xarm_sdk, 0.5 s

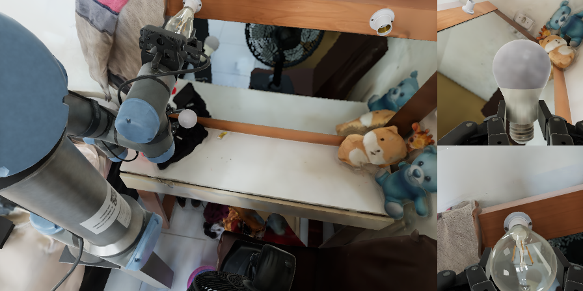R 417 -414 568, 100 -8 4, -7 -97 -24, 63. L 387 -389 274, 29 -95 3, -53 -19 -82, 35. Camera -163 -570 913, 57 6 -82, 10 -99 -1
right.set_servo_cartesian([416.6, -413.7, 567.9, -81.6, -76.1, -102.8])
right.set_gripper_position(613)
left.set_servo_cartesian([386.8, -389.0, 273.5, -87.7, -34.5, -164.2])
left.set_gripper_position(337)

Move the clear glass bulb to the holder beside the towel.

right.set_servo_cartesian([416.5, -413.7, 567.9, -82.5, -75.6, -102.0])
right.set_gripper_position(740)
left.set_servo_cartesian([386.6, -389.1, 273.7, -87.7, -34.5, -164.2])
left.set_gripper_position(0)
